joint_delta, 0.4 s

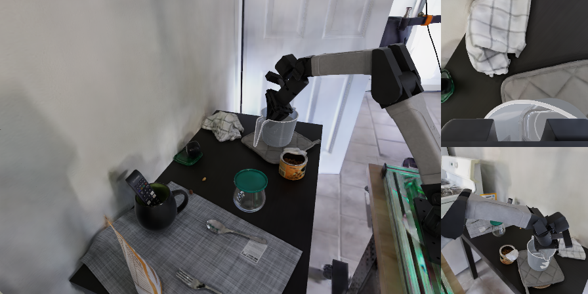R joints -35 135 118 -44 -18 20, 479 -248 99, 57 0 -82, -63 -64 -43, 14. Camera 317 551 558, 34 -75 -57, -92 -39 -3

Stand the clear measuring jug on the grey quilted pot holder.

R509495474529530442499
